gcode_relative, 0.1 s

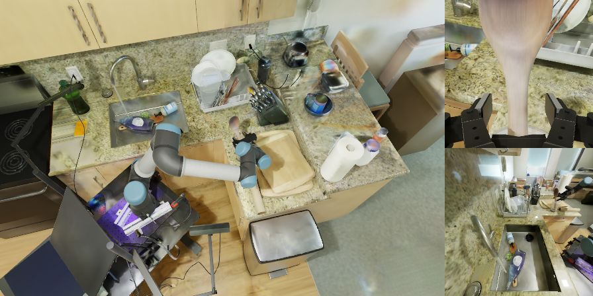R 617 -225 196, 37 83 -42, 93 -37 9, 54. Camera -133 -725 1592, 39 32 -86, 64 -77 0

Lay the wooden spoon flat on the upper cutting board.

G91 G1 X0.0 Y0.0 Z0.0 A0.0 B0.0 C0.0 S13.2
